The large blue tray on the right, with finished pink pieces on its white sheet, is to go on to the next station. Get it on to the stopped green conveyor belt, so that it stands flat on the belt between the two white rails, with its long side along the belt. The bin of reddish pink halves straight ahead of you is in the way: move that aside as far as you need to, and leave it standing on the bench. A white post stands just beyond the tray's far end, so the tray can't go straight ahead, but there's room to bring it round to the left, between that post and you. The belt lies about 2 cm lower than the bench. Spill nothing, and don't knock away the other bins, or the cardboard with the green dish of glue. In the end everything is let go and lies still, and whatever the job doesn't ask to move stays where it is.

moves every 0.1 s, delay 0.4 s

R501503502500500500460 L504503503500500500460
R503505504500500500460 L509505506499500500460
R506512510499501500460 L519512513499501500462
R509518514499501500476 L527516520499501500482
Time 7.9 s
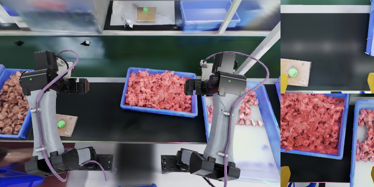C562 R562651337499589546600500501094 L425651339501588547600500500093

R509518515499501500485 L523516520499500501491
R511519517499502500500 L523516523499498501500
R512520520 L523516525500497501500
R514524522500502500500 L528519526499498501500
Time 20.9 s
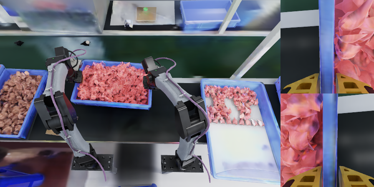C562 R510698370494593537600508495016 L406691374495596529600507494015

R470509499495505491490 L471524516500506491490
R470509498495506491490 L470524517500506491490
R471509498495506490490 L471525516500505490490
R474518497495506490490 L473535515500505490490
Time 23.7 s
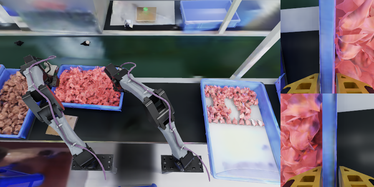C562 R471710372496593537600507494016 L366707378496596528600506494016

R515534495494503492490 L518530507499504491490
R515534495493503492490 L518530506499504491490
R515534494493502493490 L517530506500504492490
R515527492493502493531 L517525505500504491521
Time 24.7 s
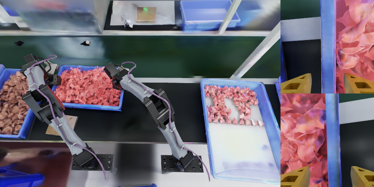C562 R470709377494589544599512489045 L366707382495594534599508492035

R542480442482493485500 L514493464489500488500
R552505443478493482500 L514505461486500486500
R549521446476493481500 L514515463485500485500
R554520445476492481500 L512510464486500486500
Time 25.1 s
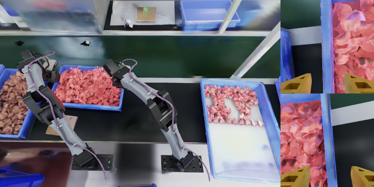C562 R472693373494588548598515485045 L367693382493592540599512490035

R546516451478492483500 L513514467487500486500
R553512448477492483500 L513512467487499486500
R556510447477491484500 L513511467487499486500
R549513448477491484500 L513514469488499486500
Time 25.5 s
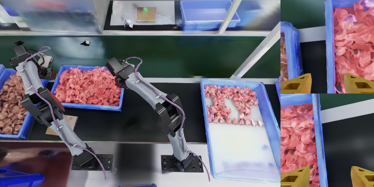C562 R478690369496588546598513484045 L367688380493592539599512490035

R551513445476491484500 L512513469488500486500
R541515448476490485500 L513518470487500486500
R549516443474490484500 L512517471488500486500
R555514442473491484500 L512520473488500486500
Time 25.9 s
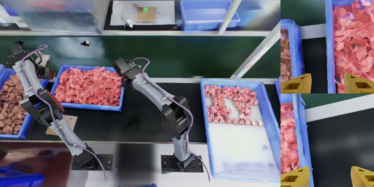C562 R488689366500590545598509482045 L367683378493592538599512490035

R547514444474491485500 L513524473487499486500
R548512442473490486500 L512523474488499486500
R539514444474490487500 L512524475488499486500
R546515440472490486500 L511524476488499487500
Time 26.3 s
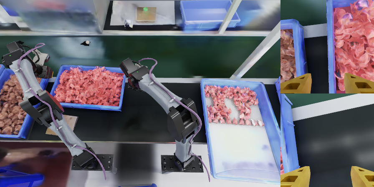C562 R497688364503590543598505482045 L367679376493592539599512490035

R551514437471491486500 L511525476488499487500
R543514440471490487500 L511526476488499487500
R545513438471490487500 L511527476488499487500
R536514441471490488500 L511527476488499487500
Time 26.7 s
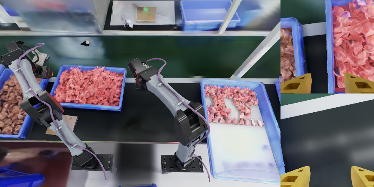C562 R508687360507591540598501481045 L367678375493592538599511490035

R543514437470490488500 L511526478489499487500
R548512436470491488500 L511525481489500489500
R540512438471491489500 L511522486491501491500
R541511436470490489500 L509518491492501493500
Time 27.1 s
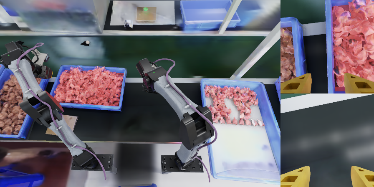C562 R517686358511592538598496480045 L367678375494592538599510490035

R532512440470490490500 L506516495494501495500
R540514436469490490500 L502512498496500497500
R546513434468491490500 L500506501
R537513436469491491500
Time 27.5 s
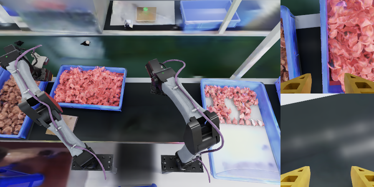C562 R527685355515593534597492479045 L369681371500594533599503490035

R537511435469490491500 L499498502
R528512439470490492500 L499498502
R535514435469490492500 L499498502
R541514433468491492500 L499498502
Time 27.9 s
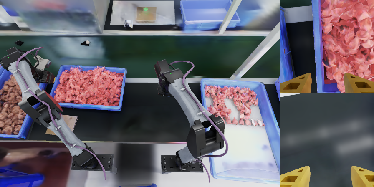C562 R539685351520593530597486478045 L370685369505596528599498490035

R532514436469491493500 L499498502
R531513436469490494500 L499498502
R521512440470489496500 L499498501
R528514437469490496500
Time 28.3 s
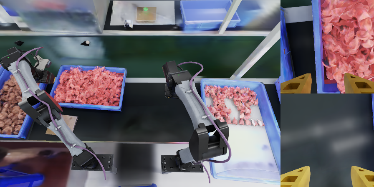C562 R547686348523593527596482479045 L370685369505596528599498490035

R533515436470491496500
R537517433469491497500
R526515439470490499500
R521515445472489500500
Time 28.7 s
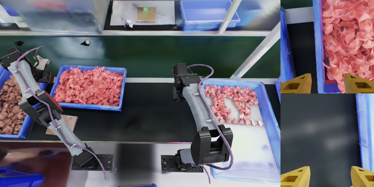C562 R557686344529593523595476479045 L370684370504596529599499490035

R516516448474488502500
R514517447474489503500
R511515450475490504500
R504514454476489505500
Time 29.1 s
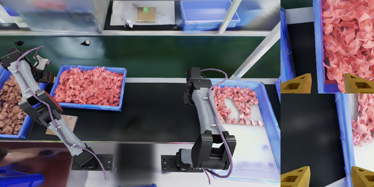C562 R571688337535593515592469478045 L370684370504596529599499490035

R499514456476489506500
R496514456477490507500
R493514457477490507500
R492514457478491508500
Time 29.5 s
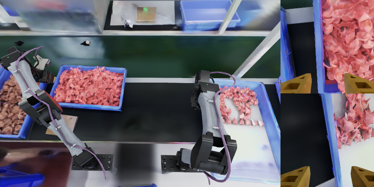C562 R580690333538592513591465480045 L370684370504596529599499490035

R491515458478491508500
R491515458478491508500
R488515459478491509500
R485514461478491509500
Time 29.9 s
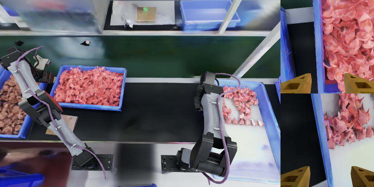C562 R584690332540591512591463481045 L370684370504596529599499490035

R483514462478491509500
R482514462478492510500
R482514461478492510500
R481514461478492510500
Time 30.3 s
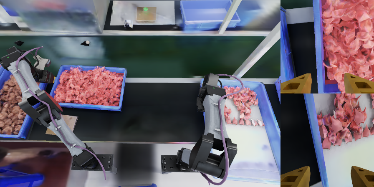C562 R587691331541591512591462481045 L370684370504596529599499490035

R481514462479493510500
R482512464481495509500
R483509467483497509500
R485507470485498508500
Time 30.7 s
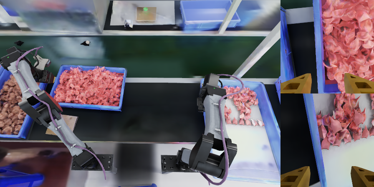C562 R587691331541591512591462484045 L370684370504596529599499490035

R487505474487499507500
R490504477489500505500
R493503481491500504500
R495502485493500502500
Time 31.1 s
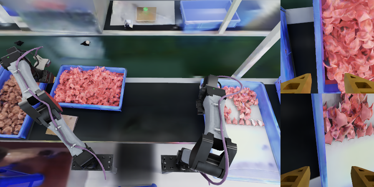C562 R585693327537593507593464491045 L370684370504596529599499490035

R496501489495501501500
R498500492496501501500
R499500496
hold
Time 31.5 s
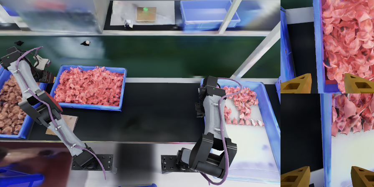C562 R583694324534594501594466494045 L370684370504596529599499490035

hold
R501499502
R502499502
R502499502
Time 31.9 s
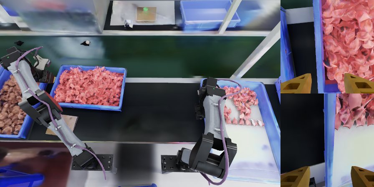C562 R582694321532595497594467495045 L370684370504596529599499490035

R501499502
R501499502
R501499502
R502499502
R504507501
R507515500
R512529499
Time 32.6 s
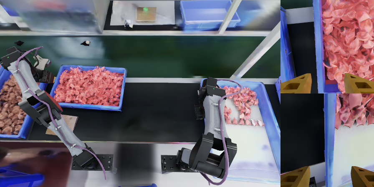C562 R582694321532595497594467495045 L370684370504596529599499490035

R515539498
R514539501
R513533505502496499500
R512527508503496498500
R511524507503496499500
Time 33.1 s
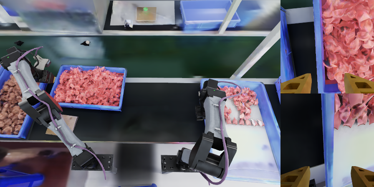C562 R584698320532595495594468493045 L370684370504596529599499490035

R509521505503497499500
R507519504502497499500
R505517503502497500500
R505516503
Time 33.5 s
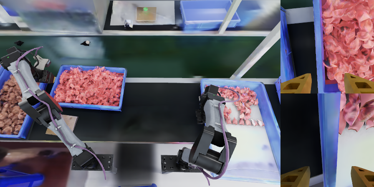C562 R587707319532595494594467493045 L370684370504596529599499490035

R505515501
R503516501
R502515501
R501512500
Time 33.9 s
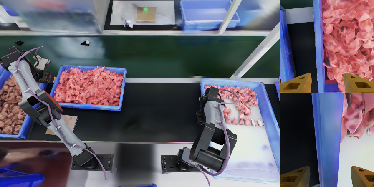C562 R589711320533594496594467494045 L370684370504596529599499490035

R501509500
R500508500
R499508500
R498508499
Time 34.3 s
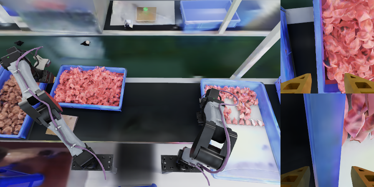C562 R591714320533594496594466494045 L370684370504596529599499490035

R498508499
R499507499
R500504501
hold
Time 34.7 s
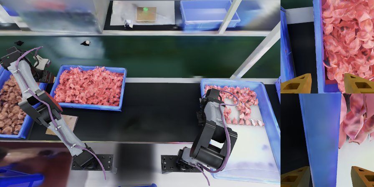C562 R591714320534594497594466494045 L370684370504596529599499490035

hold
hold
hold
hold
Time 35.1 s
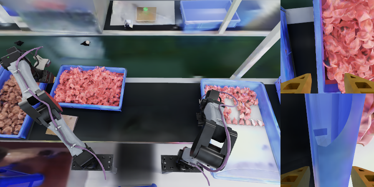C562 R591716320533594497594467495045 L370684370504596529599499490035

R499500499499500500460
R499500499499500500460
R499500499499500500476
R500499499499500499486
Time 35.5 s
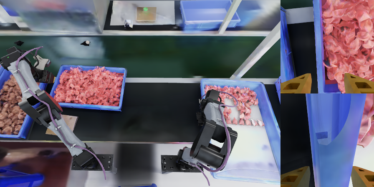C562 R591716320533595498594467495045 L370684370504596529599499490035

R500499499499499499486
R501499499499499499486
R501499499
hold
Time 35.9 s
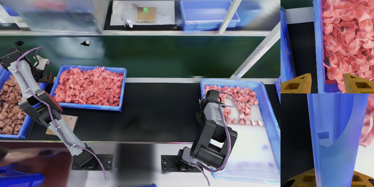C562 R591716320532595498595468494015 L370684370504596529599499490035

R501488496499499497490
R502477491499498495490
R502470482499495493490
R502463472499493492490
R506461462499490490490
R511462460500488488490
R517466459501487486490
R520469461502486485490
R521473477503489485490
R522475483504489485490
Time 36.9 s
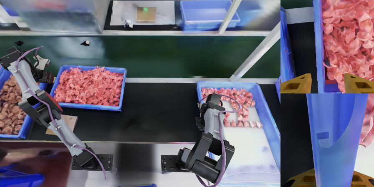C562 R587712311528596498596472502015 L370684370504596529599499490035

R524476488505489485490
R523477490506489486490
R522476492506489486490
R522476496506489486490
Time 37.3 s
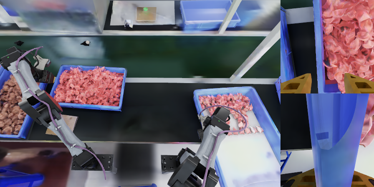C562 R586709296528596500595472514015 L370684370504596529599499490035

R522477499506489485490
R522477502507490485490
R522477504507490485490
R522476506507489486490
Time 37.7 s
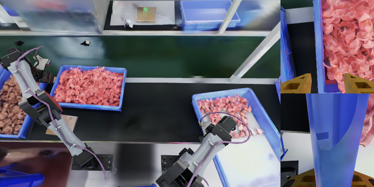C562 R587709289527596502594473519015 L370684370504596529599499490035

R523476506507489486490
R522476509507490485490
R522477510507490485490
R522477511507490485490
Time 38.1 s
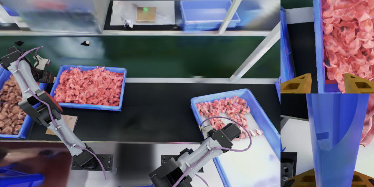C562 R588709284527596504593473524015 L370684370504596529599499490035

R522477512507491485490
R522477514507491485490
R521477514507492485490
R521477515507492485490
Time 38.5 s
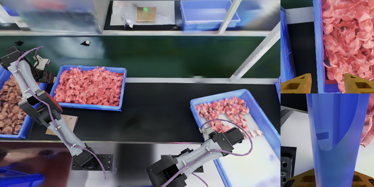C562 R588709282527596504593473526015 L370684370504596529599499490035

R521477515507492485490
R522478515507493486490
R523479516508495486490
R523480516508498487490
